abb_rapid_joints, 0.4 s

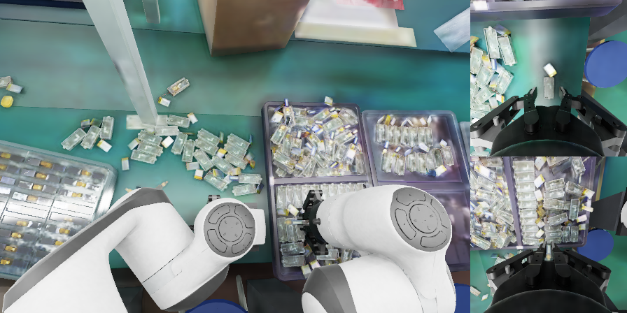R joints 10 -18 4 -167 2 149 57, 328 -225 114, 0 0 -100, -100 0 0, 10. L joints -34 15 -10 -144 9 159 -7, 324 -24 29, 0 1 -100, -100 1 0, 50. Camera 329 23 720, 24 -15 -96, -3 -99 15
T_ROB_R: MoveAbsJ [10.0,-18.0,4.4,-166.8,2.4,148.8,57.5], vmax, fine, tool0;
T_ROB_R: g_MoveTo 9.7;
T_ROB_L: MoveAbsJ [-34.2,15.4,-10.2,-144.0,9.2,158.9,-6.9], vmax, fine, tool0;
T_ROB_L: g_MoveTo 49.8;

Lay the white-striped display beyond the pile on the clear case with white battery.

T_ROB_R: MoveAbsJ [12.9,-15.3,7.6,-165.4,3.9,150.1,62.2], vmax, fine, tool0;
T_ROB_R: g_MoveTo 0.0;
T_ROB_L: MoveAbsJ [-29.7,-5.5,-10.8,-152.7,-1.9,147.1,6.7], vmax, fine, tool0;
